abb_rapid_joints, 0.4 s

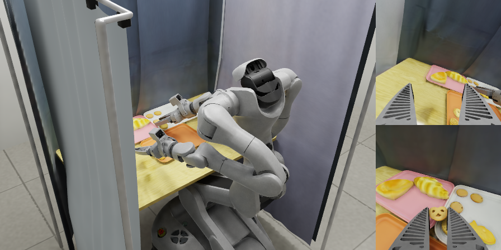R joints -69 -2 -20 -122 -3 -68 8, 595 12 58, 74 36 -57, 43 -90 -1, 42. L joints 140 -18 -10 -168 -17 31 -11, 360 264 184, 94 1 -34, 12 -94 31, 119. Camera -851 1013 1235, 64 -53 -56, -64 -77 0
T_ROB_R: MoveAbsJ [-68.8,-1.5,-20.4,-122.4,-2.7,-68.1,7.8], vmax, fine, tool0;
T_ROB_R: g_MoveTo 42.3;
T_ROB_L: MoveAbsJ [140.3,-17.6,-9.9,-168.4,-17.2,31.2,-11.4], vmax, fine, tool0;
T_ROB_L: g_MoveTo 119.2;

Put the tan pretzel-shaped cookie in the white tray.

T_ROB_R: MoveAbsJ [-65.2,-5.7,-15.3,-118.8,-0.6,-66.2,12.7], vmax, fine, tool0;
T_ROB_R: g_MoveTo 38.9;
T_ROB_L: g_MoveTo 119.0;
